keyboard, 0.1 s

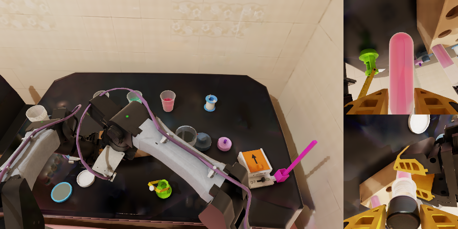R -166 569 339, -34 91 26, -88 -40 27, 30. L -198 642 359, 70 70 17, 3 -26 96, 22. Camera 788, 0 77 64, 100 0 0

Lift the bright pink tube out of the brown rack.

R> x30 L> x22
